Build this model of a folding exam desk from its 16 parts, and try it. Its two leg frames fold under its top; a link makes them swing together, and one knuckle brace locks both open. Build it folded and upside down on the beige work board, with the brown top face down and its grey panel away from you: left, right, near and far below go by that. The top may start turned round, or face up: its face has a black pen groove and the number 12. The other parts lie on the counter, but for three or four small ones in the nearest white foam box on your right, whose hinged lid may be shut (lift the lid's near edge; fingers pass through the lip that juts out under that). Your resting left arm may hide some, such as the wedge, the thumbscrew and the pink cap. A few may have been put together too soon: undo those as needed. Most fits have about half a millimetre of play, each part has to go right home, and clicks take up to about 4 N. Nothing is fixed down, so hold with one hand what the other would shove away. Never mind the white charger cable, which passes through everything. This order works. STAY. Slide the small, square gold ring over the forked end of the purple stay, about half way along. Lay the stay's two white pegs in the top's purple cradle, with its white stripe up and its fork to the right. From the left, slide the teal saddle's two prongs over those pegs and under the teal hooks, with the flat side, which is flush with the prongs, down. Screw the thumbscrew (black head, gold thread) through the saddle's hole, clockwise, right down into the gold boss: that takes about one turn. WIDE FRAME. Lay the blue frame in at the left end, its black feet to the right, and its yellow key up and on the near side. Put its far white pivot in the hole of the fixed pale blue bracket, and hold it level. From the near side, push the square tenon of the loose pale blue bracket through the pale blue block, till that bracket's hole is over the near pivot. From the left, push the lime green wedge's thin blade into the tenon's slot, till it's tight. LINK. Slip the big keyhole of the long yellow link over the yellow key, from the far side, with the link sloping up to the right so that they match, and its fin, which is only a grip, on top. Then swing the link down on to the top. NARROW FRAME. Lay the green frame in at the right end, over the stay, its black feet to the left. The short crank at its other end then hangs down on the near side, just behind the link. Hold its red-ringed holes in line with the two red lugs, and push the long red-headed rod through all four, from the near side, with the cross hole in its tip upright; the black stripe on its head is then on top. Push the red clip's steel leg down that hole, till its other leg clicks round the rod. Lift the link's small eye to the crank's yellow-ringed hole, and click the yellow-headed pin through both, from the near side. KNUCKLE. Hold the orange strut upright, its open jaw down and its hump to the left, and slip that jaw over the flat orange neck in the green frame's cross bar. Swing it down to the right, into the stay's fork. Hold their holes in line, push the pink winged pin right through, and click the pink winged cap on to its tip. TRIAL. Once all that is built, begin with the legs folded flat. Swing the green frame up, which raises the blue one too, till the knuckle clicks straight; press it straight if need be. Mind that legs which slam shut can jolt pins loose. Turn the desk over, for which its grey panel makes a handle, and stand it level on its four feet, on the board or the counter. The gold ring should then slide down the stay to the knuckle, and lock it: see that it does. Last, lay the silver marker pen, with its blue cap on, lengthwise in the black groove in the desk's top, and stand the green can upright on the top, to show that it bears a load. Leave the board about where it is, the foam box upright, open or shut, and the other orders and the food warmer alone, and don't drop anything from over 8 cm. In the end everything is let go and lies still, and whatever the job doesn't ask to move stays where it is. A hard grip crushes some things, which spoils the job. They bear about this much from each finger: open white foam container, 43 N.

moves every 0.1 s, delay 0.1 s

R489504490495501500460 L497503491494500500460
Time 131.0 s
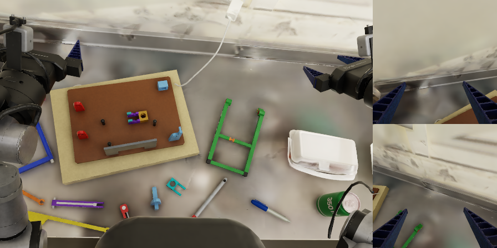C570 R606653348470559575593500537104e612639241 L447653351515528595599500484103e433674238

R478508480491503500460 L494507483489500499460
R476509479491502499460 L492503483490500499460e473491506
R476509478491502498474 L492505482489500499474e470489506
R475509477490503498486 L492507480488500500486
R475508478490503499495 L493504482489500500495
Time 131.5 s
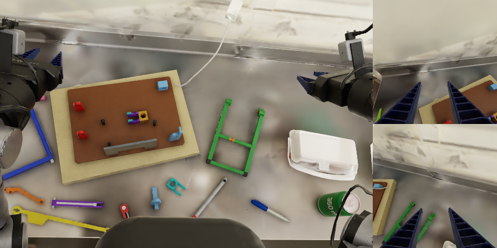C570 R593658338474571565595507530046e613639240 L444658342516548586599495485046e424670241

R476508479491503499500 L492504482489500500500
R475508478491503498500 L492505481488499499500e477486508
R476508479491503498500e506486501 L492505483489499499500e473484506
R476507479491503498500e508481502 L492506482489500500500
R475509477490503498500 L492508480487500500500
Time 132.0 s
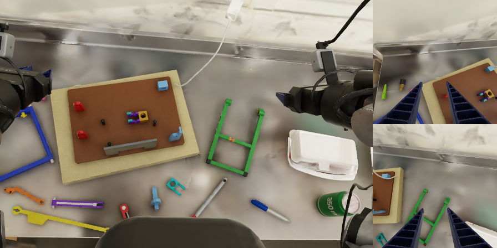C570 R580663326479583552597512520045e614635242 L439662331516568572599491487045e413662245

R475509478491503498500 L492505483489499500500e479483505
R475508479491503498500e502484509 L492505483489499499500e465475498
R474509477490503498500e502480510 L491508480487499500500
R477508479491503497500 L491508482488499500500
R476509478491503497500 L492508482488500500500
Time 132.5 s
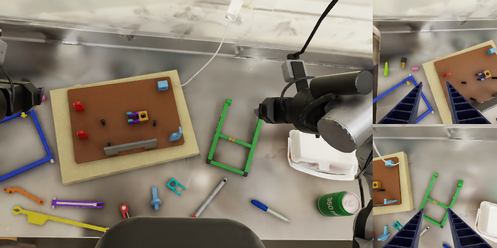C570 R567667315485591538599512510045e613628248 L436665321516581556599487491045e402652246

R473509477491504498500e493488515 L491508480487499500500e473471495
R474508478491503498500e495484514 L491507481488499501500e477473495
R478507480492503497500 L491508483489499501500
R480507481493504497500 L493507484489499500500
R481507483494502498500e492491513 L494505486491499500500e487480497
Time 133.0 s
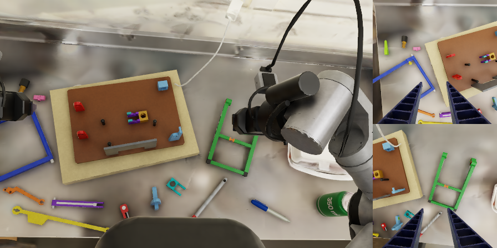C570 R556671305490596526599510501045e610625255 L432669312515591539599486495045e393642245

R484505486495501499500e496485510 L494504489493499500500e488481496
R493503492497501499500 L496504493495500500500
R497501497 L497504493495500500500
Re503485500 L497503491494500500500e491482496
Re505481499 L496503491494499500500e488477494
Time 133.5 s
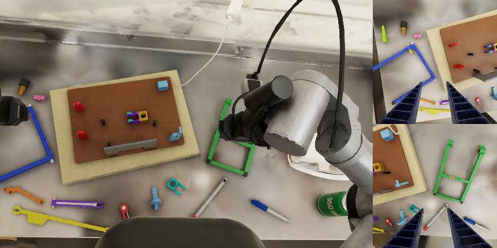C570 R551673302491597521600510499045e608621258 L430671307515595528599486497045e389634244

R502500501 L495503493495499501500
L497503493496500500500
Re503484499 L497502493496499500500e493483496
Re504480498 L496503493496499500500e491478495
R502499500 L496503495497500501500
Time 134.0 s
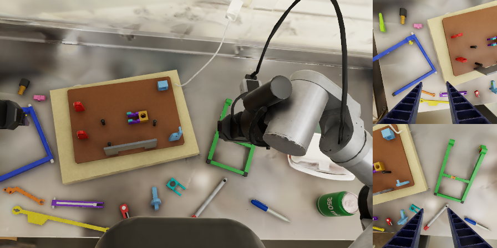C570 R551673302491597521600509499045e609616257 L428672304514596522599486499045e386628242

L498502498
Le499494500
Le498494499
hold
hold
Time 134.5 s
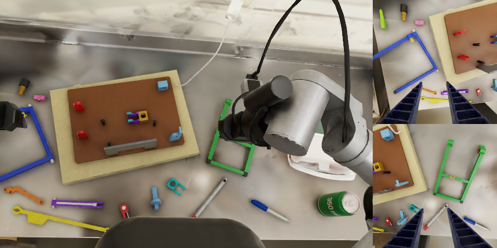C570 R551673302491597521600509499045e610614257 L428672303514597521599486499045e384624242

hold
hold
hold
R514506497501504495460 L511504503499506502500
R527513494503507491460 L522509507499512504500
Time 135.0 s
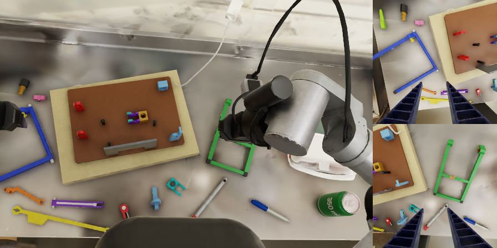C570 R553673302494597522600507496031e611613256 L429673304513597520599488496045e385624244

R527513493503506491469 L523509507499511503500e507494519
R526513492503506491489e508490491 L521508507499511503500e507490518
R530515493504507490500e508489490 L521509508500513504500
R526513493503505491500 L522509507500512503500
R526513492503506492500 L522509506499512503500
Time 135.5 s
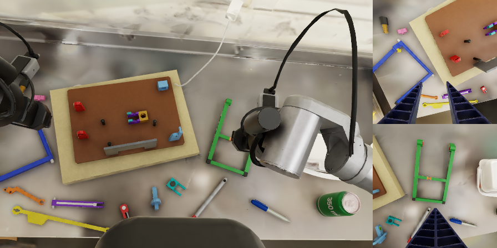C570 R569681298515595528598490482000e614611251 L442678308511598517596494472045e392623255

R531514492504507491500 L524509508499513504500e515493522
R527513492503506492500 L522508507499511503500e511487519
R526513492504506491500 L519508507499512503500
R530514492506507490500e504498494 L523510508499514503500
R526513491504505492500e503496495 L521509506499511503500
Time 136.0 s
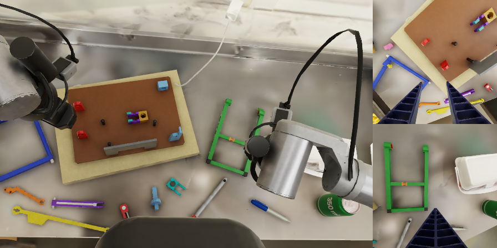C570 R582687294533589532592477469000e616612248 L453682311509599513588498453045e399623263

R526512493504505492500 L521508507499511503500e518494518
R530514493506506491500 L524510508499513503500e521492520
R526513491504505492500 L521508507499512503500
R526513490504505492500 L521509507498512503500
R530514492507506491500 L524510509498513503500
